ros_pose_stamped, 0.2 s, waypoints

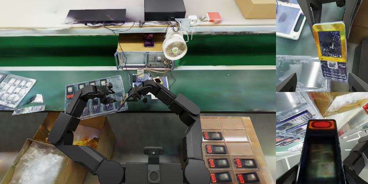R 481 159 905, -24 84 -48, -94 -6 35, 53. L 471 244 930, 20 -72 -66, -96 -27 0, 64. Camera -123 48 1860, 56 3 -83, 2 -100 -3
right_pose: {position: {x: 0.4809, y: 0.1589, z: 0.9050}, orientation: {x: -0.568, y: 0.648, z: 0.458, w: 0.219}}
right_gripper: {position: 0.0534}
left_pose: {position: {x: 0.4712, y: 0.2437, z: 0.9303}, orientation: {x: 0.728, y: -0.550, z: 0.327, w: 0.247}}
left_gripper: {position: 0.0637}

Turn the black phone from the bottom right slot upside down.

right_pose: {position: {x: 0.4864, y: 0.1623, z: 0.9012}, orientation: {x: -0.618, y: 0.598, z: 0.438, w: 0.260}}
right_gripper: {position: 0.0418}
left_pose: {position: {x: 0.4686, y: 0.2334, z: 0.9225}, orientation: {x: 0.722, y: -0.560, z: 0.323, w: 0.247}}
left_gripper: {position: 0.0642}
